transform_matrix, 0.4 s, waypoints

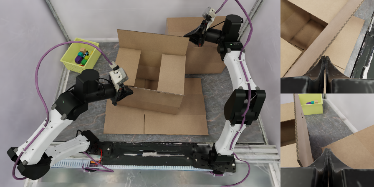R 495 -110 332, 32 94 -8, 94 -33 -2, 0. L 182 106 321, 49 -79 -36, -85 -53 2, 0. Camera -166 -6 977, 46 10 -88, 13 -99 -4
right matrix: 0.046 0.945 0.325 0.495 0.068 -0.327 0.942 -0.110 0.997 -0.021 -0.079 0.332; gripper: 0.000
left matrix: 0.202 -0.848 0.490 0.182 -0.296 -0.530 -0.795 0.106 0.934 0.015 -0.358 0.321; gripper: 0.000

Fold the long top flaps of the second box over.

right matrix: 0.019 0.947 0.322 0.439 0.065 -0.323 0.944 -0.103 0.998 0.003 -0.067 0.357
left matrix: 0.129 -0.868 0.480 0.235 -0.277 -0.496 -0.823 0.097 0.952 -0.027 -0.304 0.355
